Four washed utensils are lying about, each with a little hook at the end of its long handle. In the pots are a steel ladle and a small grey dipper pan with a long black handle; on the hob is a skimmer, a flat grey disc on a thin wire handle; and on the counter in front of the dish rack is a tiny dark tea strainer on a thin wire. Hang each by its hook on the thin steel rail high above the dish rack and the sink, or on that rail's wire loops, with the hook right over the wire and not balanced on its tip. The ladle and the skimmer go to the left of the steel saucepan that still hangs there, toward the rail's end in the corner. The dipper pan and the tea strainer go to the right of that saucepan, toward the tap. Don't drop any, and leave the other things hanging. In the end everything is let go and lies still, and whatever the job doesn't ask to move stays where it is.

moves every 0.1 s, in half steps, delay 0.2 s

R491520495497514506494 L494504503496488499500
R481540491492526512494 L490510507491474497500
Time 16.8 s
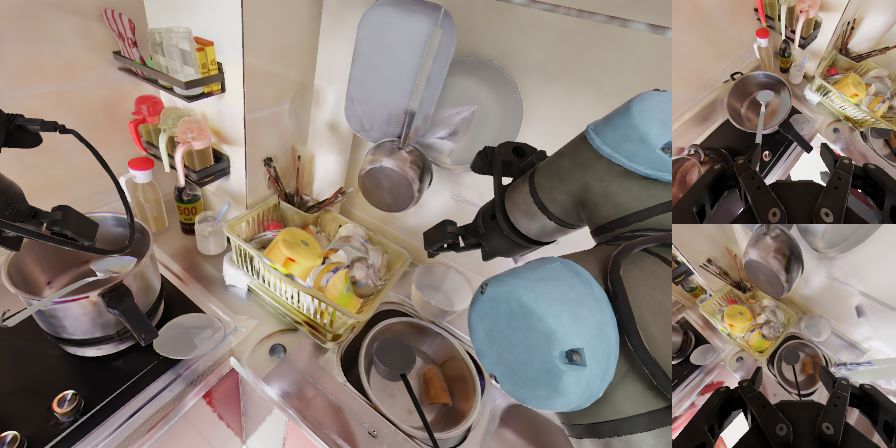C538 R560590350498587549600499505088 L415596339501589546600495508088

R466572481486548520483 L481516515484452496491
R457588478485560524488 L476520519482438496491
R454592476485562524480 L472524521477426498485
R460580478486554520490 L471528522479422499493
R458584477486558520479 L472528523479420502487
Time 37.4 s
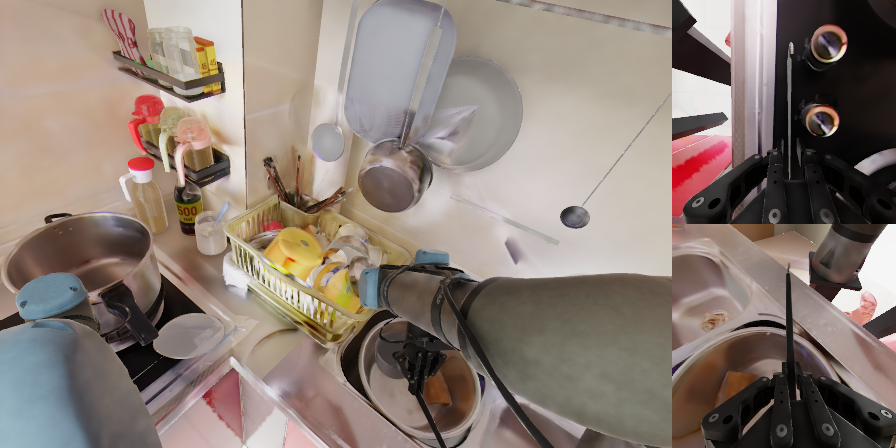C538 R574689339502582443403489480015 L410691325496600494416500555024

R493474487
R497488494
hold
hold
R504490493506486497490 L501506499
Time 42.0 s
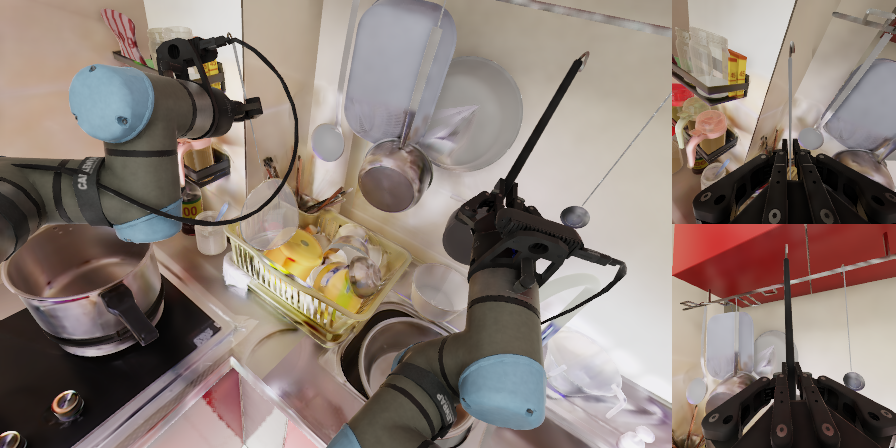C538 R575562363531476592595503469014 L467566414530530591591463482011

L542436612539542526490
L542442609540540524490
L533458584532530519490
L526470560523522514490
L513486527510512507490
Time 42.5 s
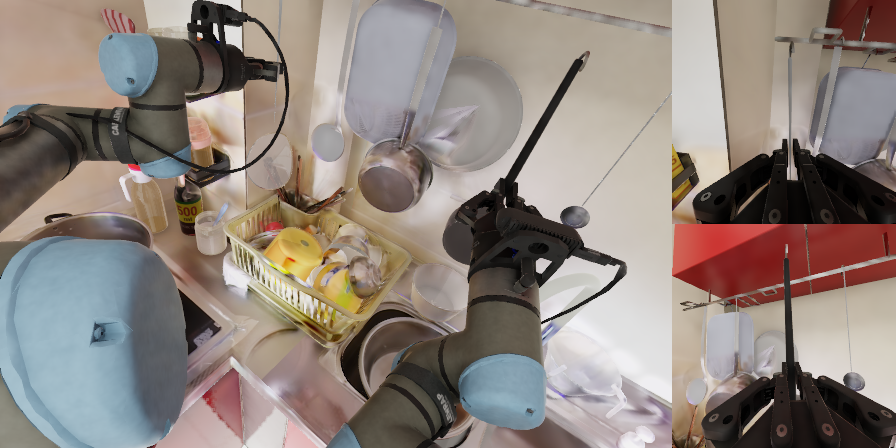C538 R575562363531476592595503469014 L477551439554511583584492446011

L506496511503506503490
hold
hold
hold
hold
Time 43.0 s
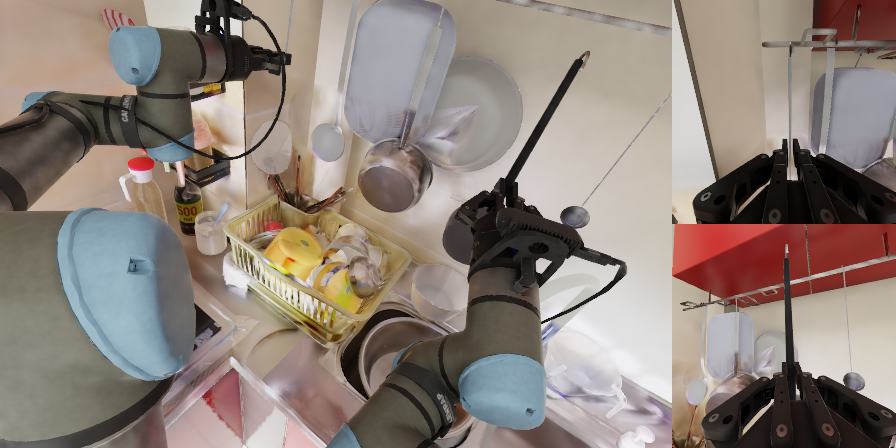C538 R575562363531476592595503469014 L479549445560508579580499439011

R512500517497500500490 L512496520503496500490
R525500535494500500490 L525496538503494500490
R544498561489500503490 L543496565503490500490
R551498574487498505490 L549498579501488499490
R560498582486500506490 L553494586501488499490
R560500582486500503490 L552492582501488499490
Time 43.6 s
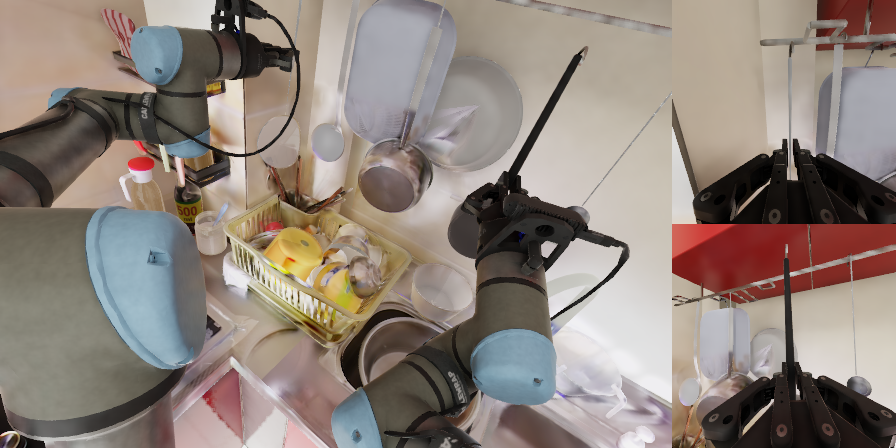C538 R581561372531482593595503469014 L485547454556507583583501444011

R557490576487500505490 L544478567501494499490
R554484571489500503490 L535466553
R542468557494500503490 L521456531
R535458547 L513452518
R519446524 L499458499500498500490
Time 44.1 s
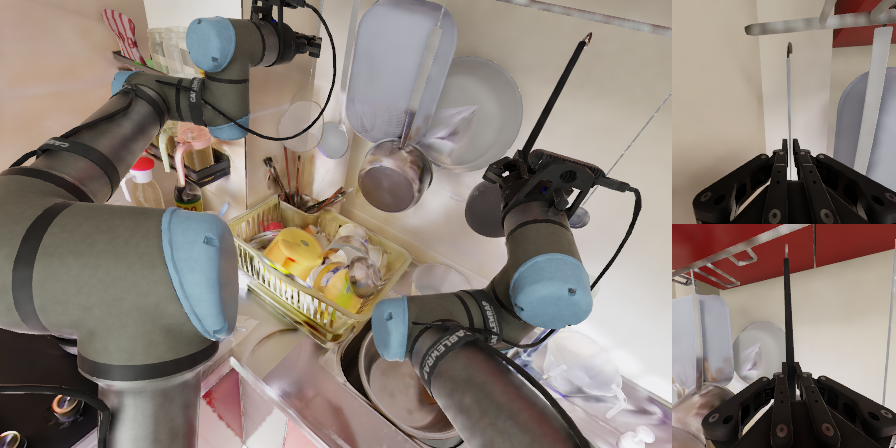C538 R593559388531491595595503469014 L494542467552505585585501448011

R507446510 L490466488501498499490
R491456486506500497490 L478484474
R482468475513500495490 L474488467503500497490
R474486464517500494490 L481508474507500496490
R474494464517500494490 L490518485510500493490
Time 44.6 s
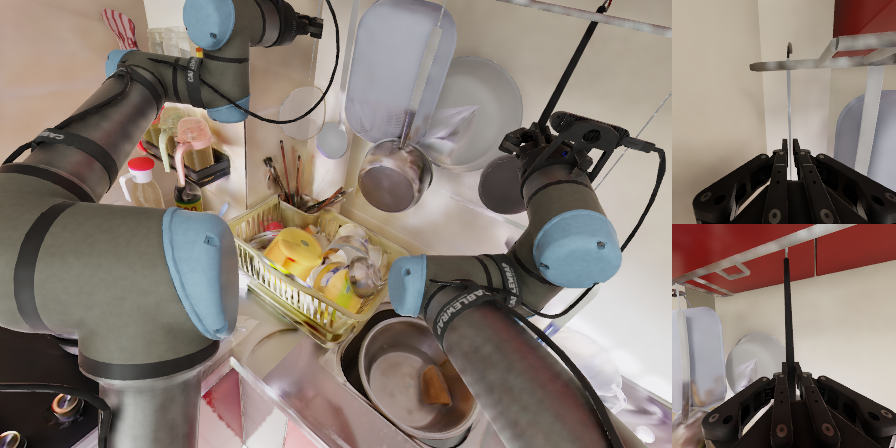C538 R594547390531487594595502469014 L492534465551504586586501449011

R477504467517500491490 L499528499508500494490
R481508474517500491490 L502530507506500494490
R493520490513500493490 L504522510
R500528503507500496490 L504514507
R509528511504500496490 L503506503
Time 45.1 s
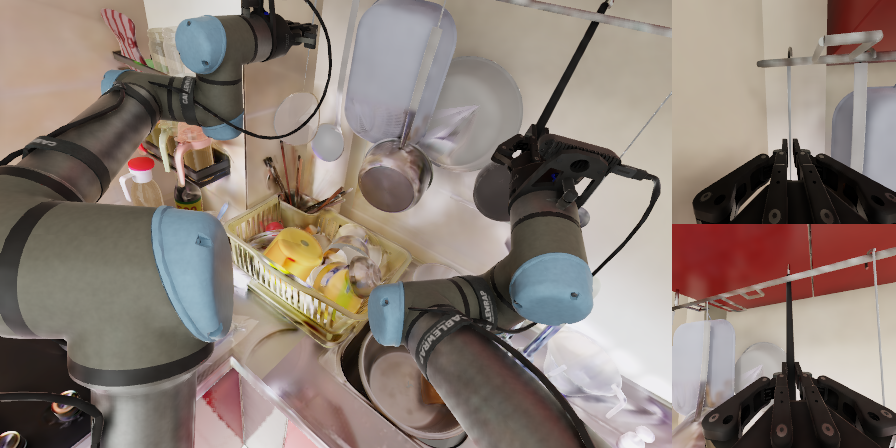C538 R590547384530474592595501469014 L491537463551497586586501449011

R509524511 L500506503
R509514508 L500504503
R504508504 L501504501
R501506501
R501506501
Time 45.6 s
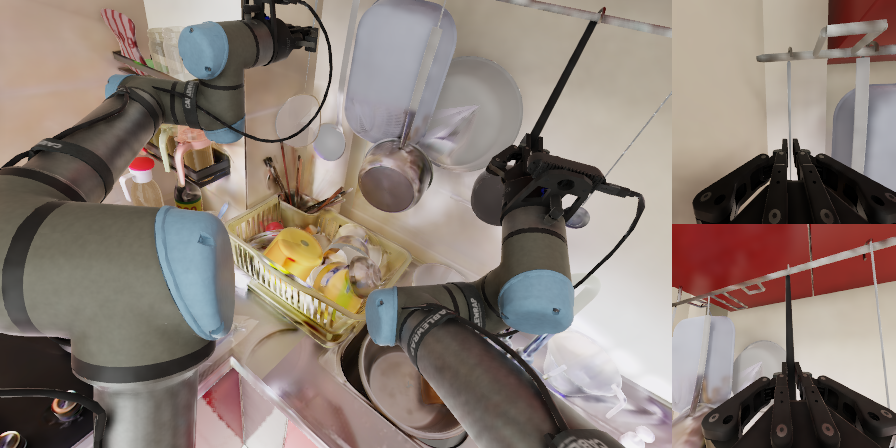C538 R591551386529470591595500469014 L491538464551496586586500449011

R501504501
R501504501
R500504503
R500504503
R500504503
R500504500
R500504500
R500504500
R500504503
R500504503
R500504500500500500514 L499500499500500500514
R499504499500500500509 L497500497500500500512
R497504494500500500510 L494500494500500500512
R497502492 L491496489
R494500475 L484490471
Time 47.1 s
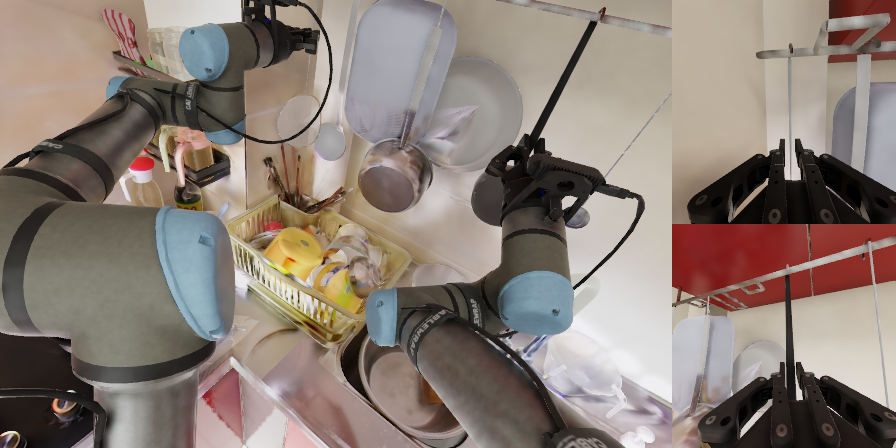C538 R591552385529470591595500469025 L491539464551497586586500449023

R489500462 L476490458
R478500433 L460488432
R471500412 L450490414
R466500399 L444488402
R469500402 L447488405
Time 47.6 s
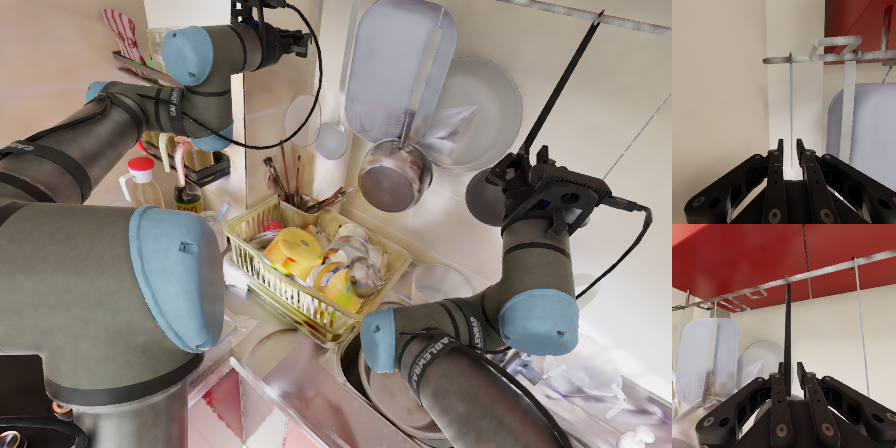C538 R588552377529470591595500469024 L486540455551497586586500449023

R477500426 L459490427
R483500445 L470490447
R491500475 L485492475
R497500489 L493492487
L498492496
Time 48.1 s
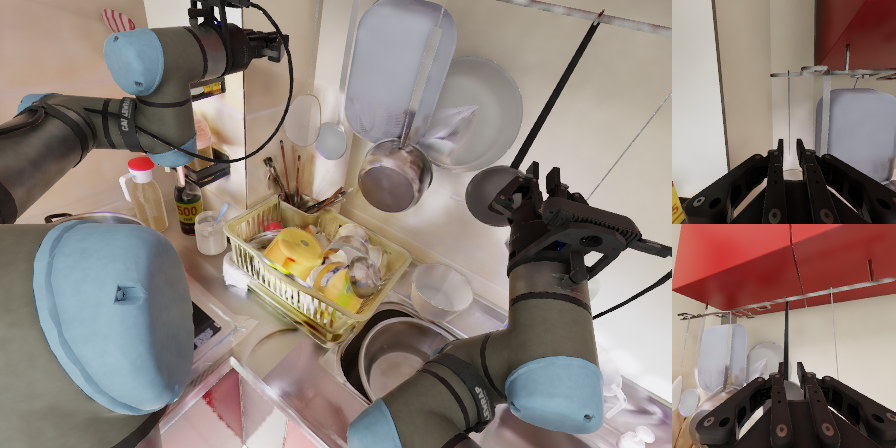C538 R582552359529470591595500469024 L476539439551497586586500449023

L500492497
L500494497
L500496497
hold
hold
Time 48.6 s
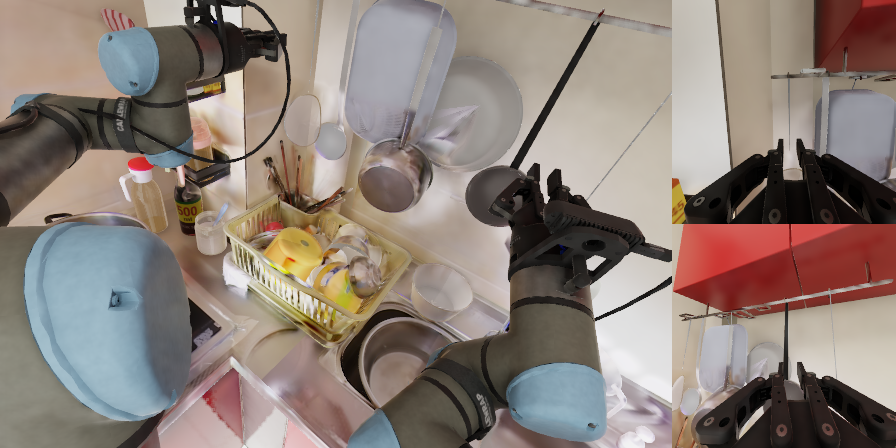C538 R582552358529470591595500469024 L476538438551497586586500449023

hold
hold
hold
hold
hold
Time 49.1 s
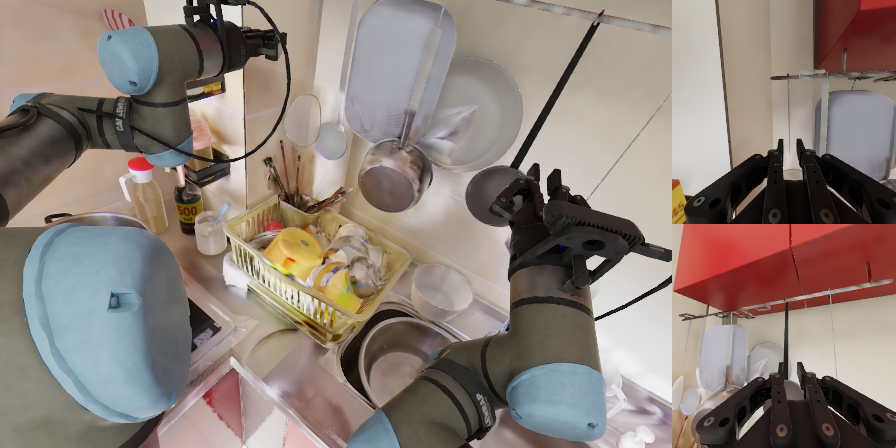C538 R582552358529470591595500469024 L476538438551496586586500449023

hold
hold
hold
hold
hold
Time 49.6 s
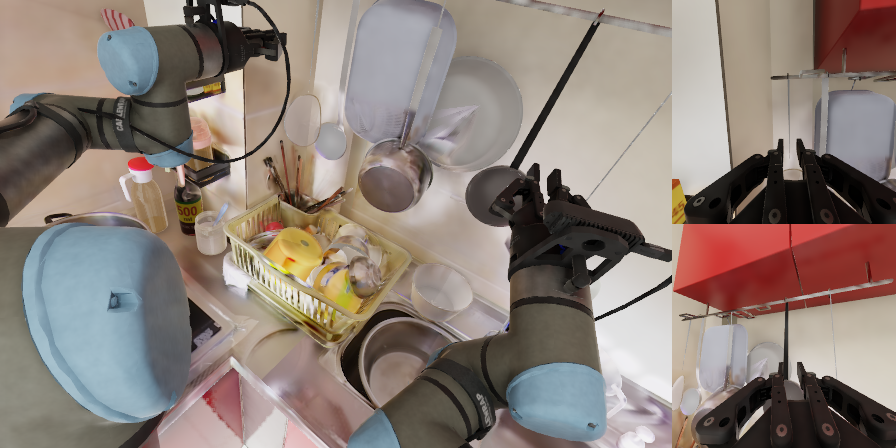C538 R582552358529470591595500469024 L476538438551496586586500449023

hold
hold
hold
hold
hold
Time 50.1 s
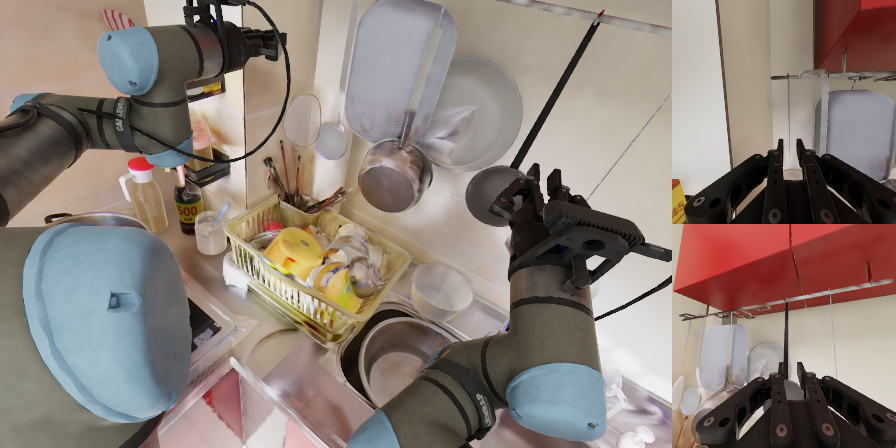C538 R582552358529470591595500469024 L476538438551496586586500449023

done
